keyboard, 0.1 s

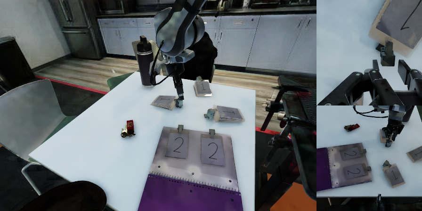R 73 405 591, 17 98 -10, 0 10 99, 35. Camera 467, -5 61 79, 100 7 0

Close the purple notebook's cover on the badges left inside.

> r8 s1 q1 z5
